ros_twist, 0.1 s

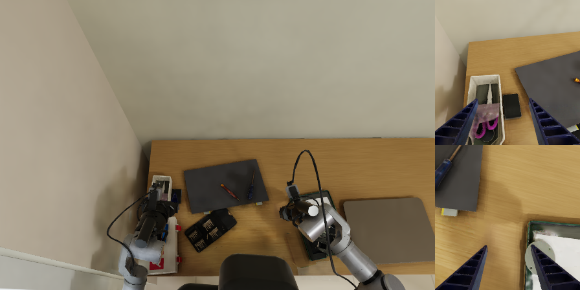R 421 -217 59, 46 18 -87, 36 -93 0, 59. L 414 274 165, 84 -5 -54, -6 -100 0, 70. Camera 62 47 1297, 45 3 -89, 6 -100 0

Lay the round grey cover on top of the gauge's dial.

right_twist: {linear: {x: -0.030, y: -0.130, z: -0.004}, angular: {x: -0.02, y: 0.00, z: -0.25}}
right_gripper: {position: 0.066}
left_twist: {linear: {x: 0.000, y: 0.000, z: 0.000}, angular: {x: 0.00, y: 0.00, z: 0.00}}
left_gripper: {position: 0.070}
